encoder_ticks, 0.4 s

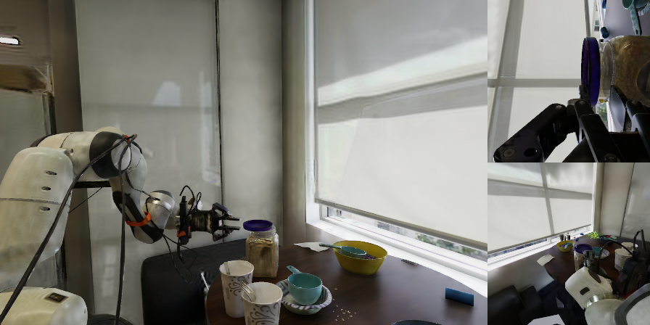R joints 59 22 -4 -111 -83 84 42, 546 292 158, 71 -71 1, 0 -1 -100, 28. Camera 168 -555 424, 43 90 -6, 90 -43 -1
2714,2295,1998,791,1105,3008,2526,28

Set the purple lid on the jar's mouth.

2696,2279,1985,774,1089,3036,2528,28
